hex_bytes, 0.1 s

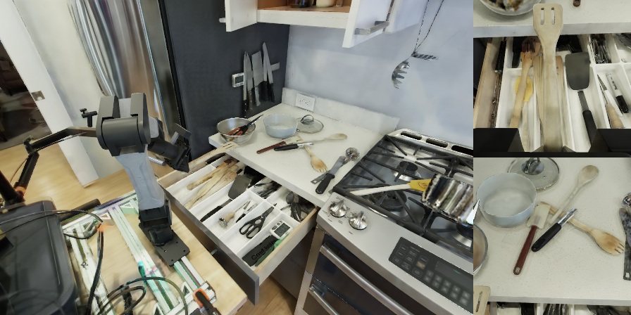R -225 575 738, 54 71 44, 65 -1 -76, 21. Camera 626, -2 58 82, 100 3 0

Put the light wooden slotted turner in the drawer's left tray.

7C17F17E480A8047EAFFF
